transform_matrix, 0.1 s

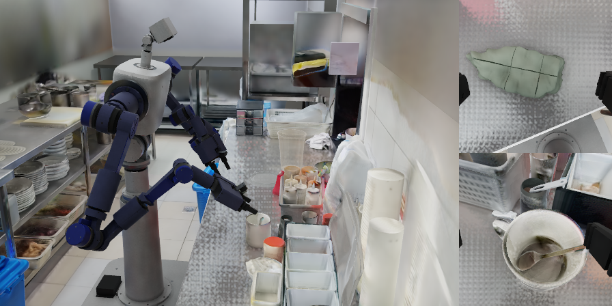R 464 -364 137, 78 24 -57, 30 -95 1, 82. L 328 -9 116, 50 -19 -84, -35 -94 0, 82. Camera 539 -1776 843, -10 93 -34, 99 10 0
right matrix: 0.542 0.303 0.784 0.464 0.179 -0.953 0.245 -0.364 0.821 0.008 -0.571 0.137; gripper: 0.082
left matrix: 0.789 -0.352 0.504 0.328 -0.299 -0.936 -0.186 -0.009 0.537 -0.004 -0.843 0.116; gripper: 0.082

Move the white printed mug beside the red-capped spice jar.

right matrix: 0.592 0.433 0.680 0.472 0.285 -0.901 0.326 -0.344 0.754 0.001 -0.657 0.131
left matrix: 0.789 -0.351 0.505 0.329 -0.299 -0.936 -0.184 -0.009 0.537 -0.006 -0.844 0.114
